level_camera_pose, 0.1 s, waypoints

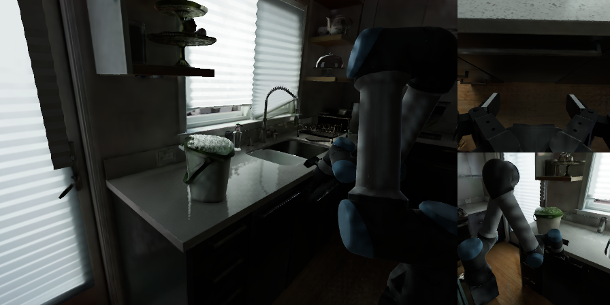R 367 485 945, -30 91 29, 70 0 72, 85. Camera 479, 1 30 95, 100 -3 0
R592621486470591529570500572085

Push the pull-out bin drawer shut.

done
